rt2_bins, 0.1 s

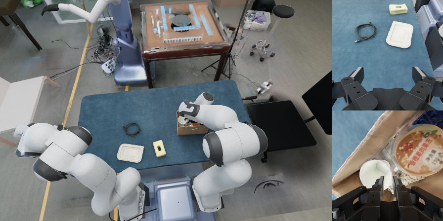R 441 -192 132, 6 28 -96, -73 -65 -23, 17. L 348 547 197, 1 -71 -71, -100 -2 0, 85. Camera -101 -3 1233, 50 -3 -86, -11 -99 -3

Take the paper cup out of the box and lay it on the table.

0 128 128 126 128 128 128 204 128 128 128 128 128 128 0
